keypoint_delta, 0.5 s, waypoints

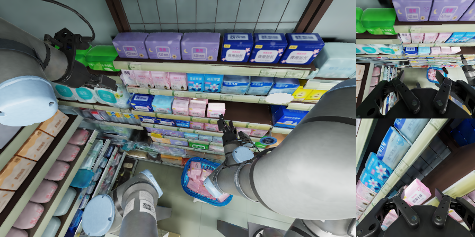R 204 695 444, 3 1 100, 68 73 -2, 87. L -295 337 370, 10 88 46, 98 0 -21, 88. Camera 764, -8 83 55, 100 10 0

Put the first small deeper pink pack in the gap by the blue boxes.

R639461490497557513547501482
